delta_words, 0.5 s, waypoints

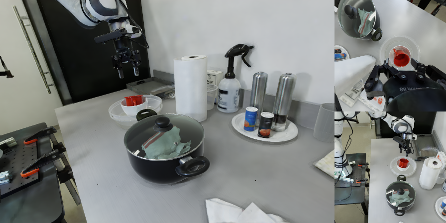R -188 168 738, 5 97 -25, -92 14 36, 79. Camera 390, -4 44 90, 100 9 0

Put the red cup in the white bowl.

R left 10 down 1 near 6 tipaway 0 open 10
